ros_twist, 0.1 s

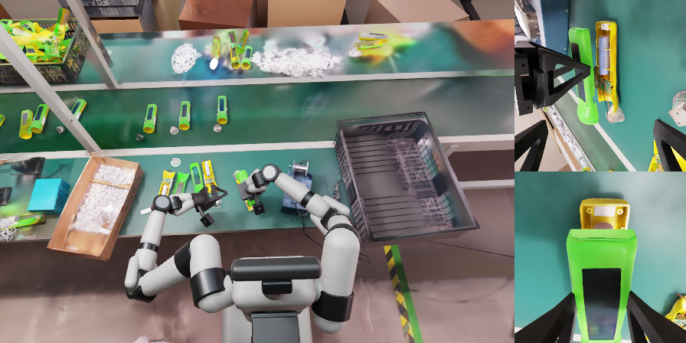R 444 67 73, 23 10 -97, -35 94 2, 40. L 399 188 125, 34 -72 -60, -11 60 -79, 86. Camera -135 36 1303, 48 0 -87, -2 -100 -1

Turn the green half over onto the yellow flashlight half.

right_twist: {linear: {x: 0.001, y: -0.003, z: -0.019}, angular: {x: 0.00, y: 0.00, z: 0.00}}
right_gripper: {position: 0.000}
left_twist: {linear: {x: 0.002, y: 0.007, z: 0.000}, angular: {x: 0.00, y: 0.00, z: 0.00}}
left_gripper: {position: 0.088}
